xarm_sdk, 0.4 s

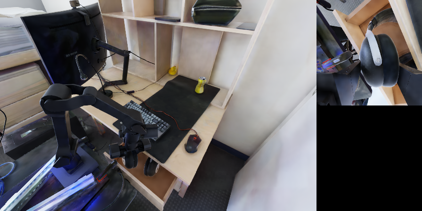R 180 -168 12, -19 14 -97, 83 -51 -24, 49. Camera -6 -467 618, 63 42 -65, 56 -83 0
arm.set_servo_cartesian([180.4, -168.1, 12.2, -166.3, -1.2, 58.3])
arm.set_gripper_position(485)

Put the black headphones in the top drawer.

arm.set_servo_cartesian([181.8, -147.0, -2.4, -174.9, -1.0, 56.9])
arm.set_gripper_position(74)
